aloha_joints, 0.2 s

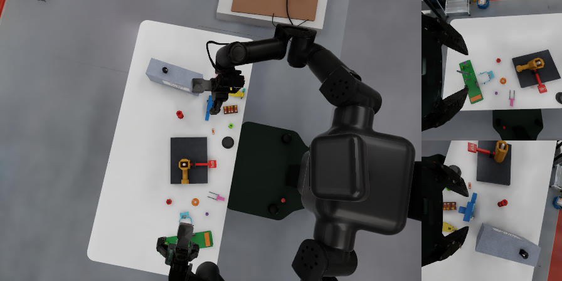R joints -33 -47 28 -101 -123 77 -72, 431 -231 99, 29 10 -95, 27 -96 -2, 88. L joints -32 74 -34 -119 -11 37 -79, 428 362 165, 15 -9 -98, -99 -1 -15, 94. Camera 368 57 1193, 2 -11 -99, -98 -22 1
[-0.554, 1.293, -0.590, -2.082, -0.190, 0.637, -1.385, 1.00, -0.581, -0.815, 0.482, -1.770, -2.147, 1.349, -1.249, 0.93]

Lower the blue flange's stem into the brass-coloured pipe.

[-0.554, 1.293, -0.590, -2.082, -0.190, 0.637, -1.385, 1.00, -0.911, -0.787, 0.871, -1.418, -2.603, 1.232, -1.546, 0.93]
